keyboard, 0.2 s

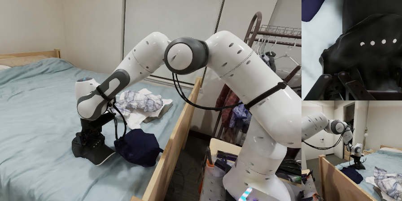R -256 566 644, 3 100 -1, -49 0 -87, 67. Camera 592, 4 41 91, 100 -10 0

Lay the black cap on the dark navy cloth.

> r1 x42
